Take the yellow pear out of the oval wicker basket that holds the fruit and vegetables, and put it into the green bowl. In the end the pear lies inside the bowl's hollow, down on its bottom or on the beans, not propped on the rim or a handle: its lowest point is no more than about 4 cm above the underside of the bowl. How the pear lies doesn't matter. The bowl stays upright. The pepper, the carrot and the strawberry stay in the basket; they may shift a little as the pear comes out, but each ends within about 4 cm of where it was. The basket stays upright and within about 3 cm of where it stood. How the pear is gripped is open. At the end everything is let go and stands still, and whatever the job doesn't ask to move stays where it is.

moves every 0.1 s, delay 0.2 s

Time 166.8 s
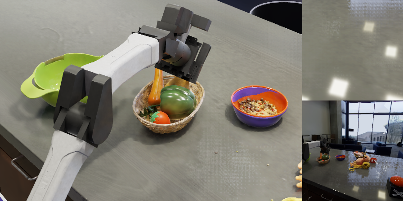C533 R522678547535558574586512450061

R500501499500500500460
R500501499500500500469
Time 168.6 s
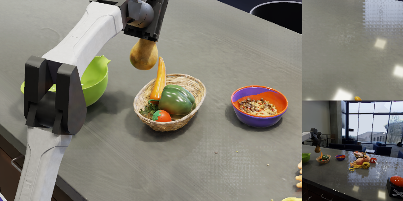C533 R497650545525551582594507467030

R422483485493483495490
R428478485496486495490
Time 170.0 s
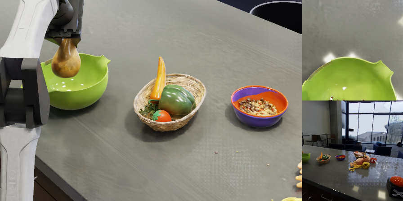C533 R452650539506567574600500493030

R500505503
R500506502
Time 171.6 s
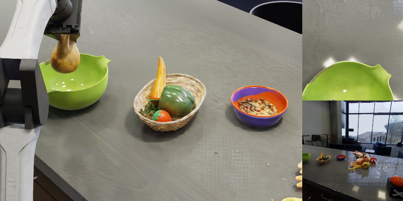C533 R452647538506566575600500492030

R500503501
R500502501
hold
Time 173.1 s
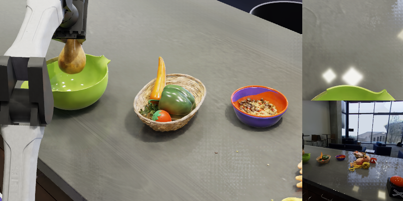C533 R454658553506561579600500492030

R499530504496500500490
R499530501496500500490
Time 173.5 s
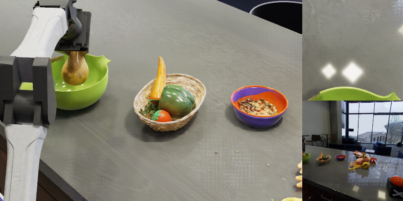C533 R454669558506564577600500492030

R499509498
R499500498
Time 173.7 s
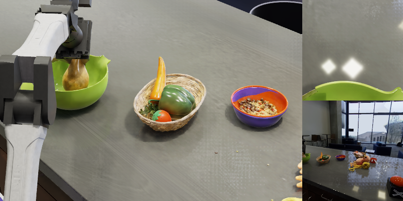C533 R454675557506566575600500492030

R499497499
R499500498
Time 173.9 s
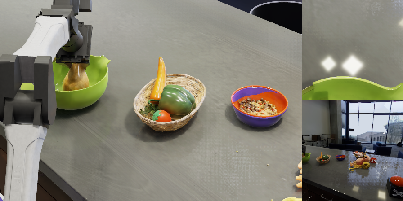C533 R454677557506567574600500492030

R499499498
R499497497
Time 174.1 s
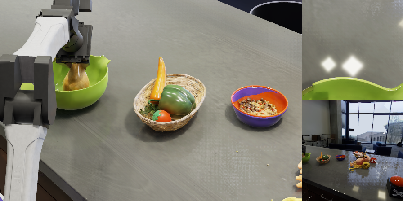C533 R454677557506567574600500492030

R499494498
R499493498
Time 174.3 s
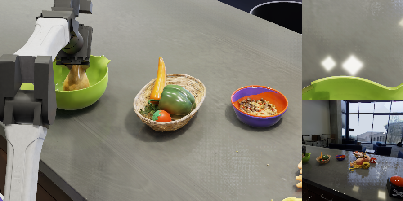C533 R454678557506567574600500492030

R499493498
R499493498
R499493498
R499493498
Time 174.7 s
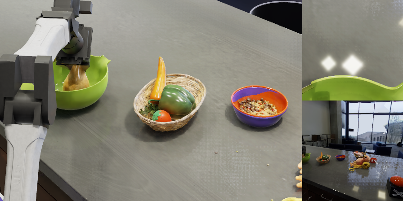C533 R454679557506567574600500492030

R499492498
R499493498
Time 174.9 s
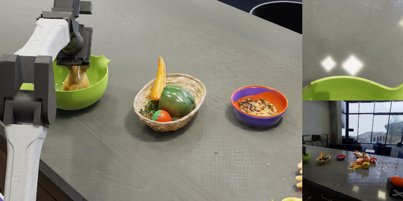C533 R454679558506567574600500492030

R499492498
R499493498
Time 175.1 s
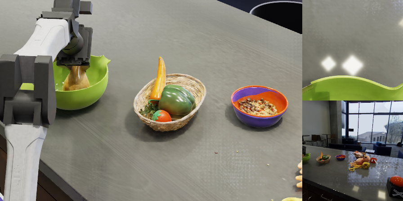C533 R454679557506567574600500492030

R500494499
R499496500
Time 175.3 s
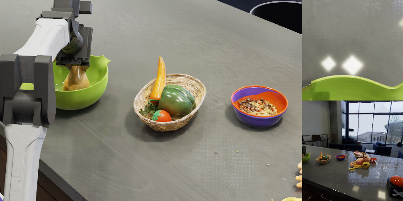C533 R454678557506567574600500492030

hold
hold
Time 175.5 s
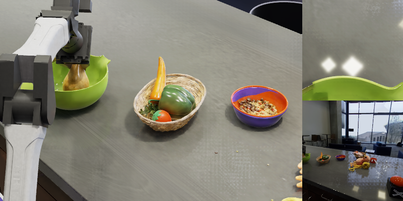C533 R454677557506566575600500492030

hold
hold
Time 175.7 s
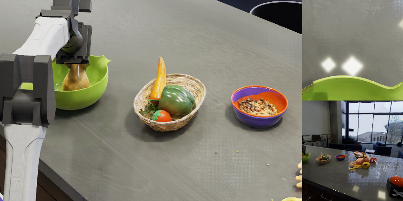C533 R454677557506566575600500492030

hold
R500499501500500500531
R500499501500500500531
R500498502501500500528
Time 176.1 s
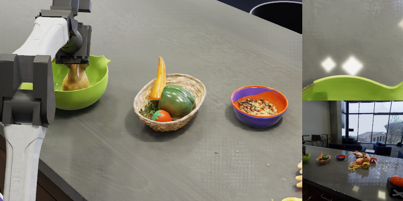C533 R454677557506567574600500492031

R500498502501500500507
R500498502
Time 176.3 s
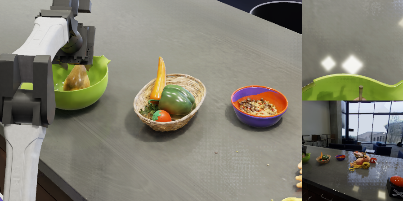C533 R454677556506567574600500492062

R500498502
R501499502
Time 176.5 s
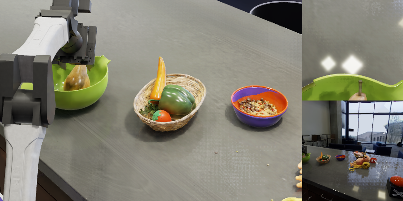C533 R454677556506567574600500492061

hold
R500491494
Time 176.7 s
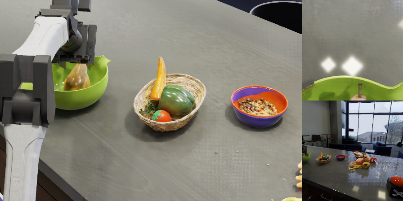C533 R454676557506566575600500492061

R499480487
R498461475
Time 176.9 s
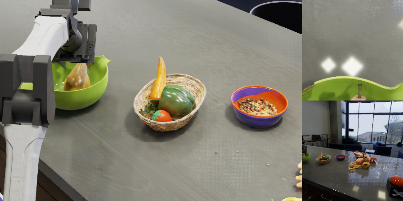C533 R454676557506566575600500492061

R498442467
R498429463506500500500
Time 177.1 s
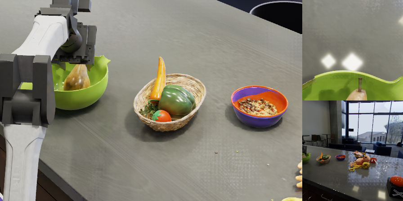C533 R454676554506569572600500492061

R498426462507500500500
R498442467505500500500
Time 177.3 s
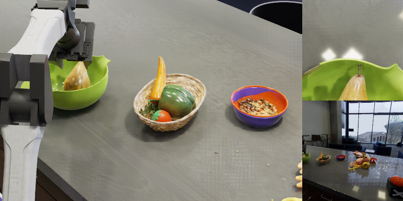C533 R453669548506570571600500492061

R499459473
R500482484
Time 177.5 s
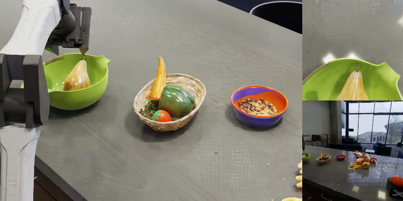C533 R452656542506567574600500492060

R500497493
R501503497
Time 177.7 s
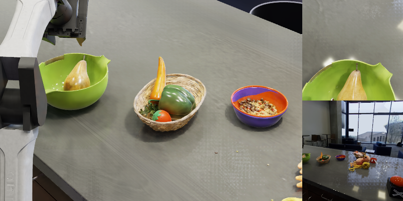C533 R452649538506565576600500492060

R501503498
R501503498
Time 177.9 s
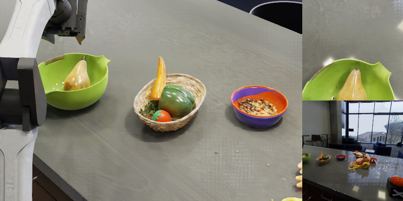C533 R452648537506565575600500492060

R501503498
R501502498
R501502499
R501502499
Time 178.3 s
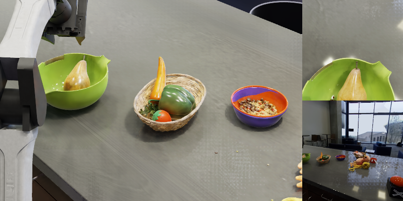C533 R452648537506566575600500492060

hold
hold
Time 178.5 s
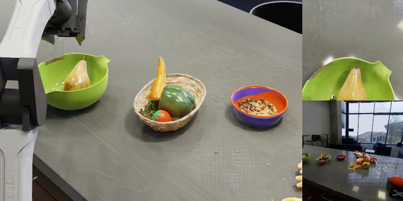C533 R452648537506566575600500492060

hold
hold
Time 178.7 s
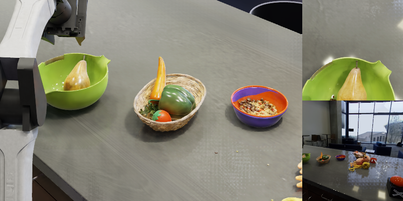C533 R452648537506566575600500492060

hold
hold
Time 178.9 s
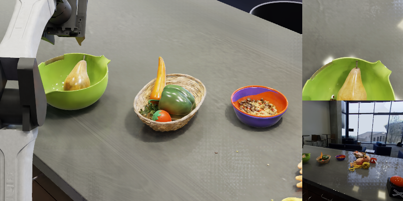C533 R452648537506566575600500492060

hold
hold
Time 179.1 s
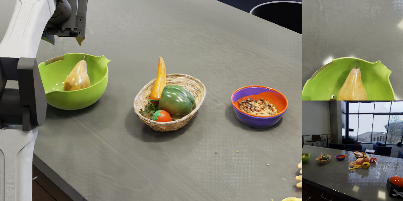C533 R452648537506566575600500492060

hold
hold
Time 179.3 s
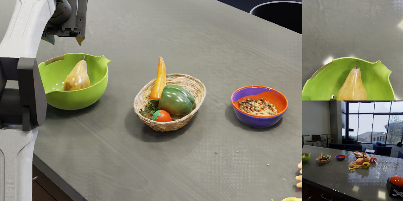C533 R452648537506566575600500492060

hold
hold
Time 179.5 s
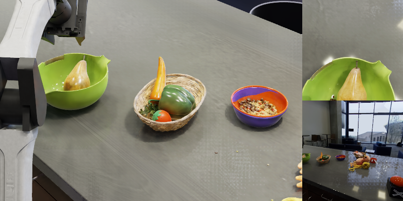C533 R452648537506566575600500492060

done
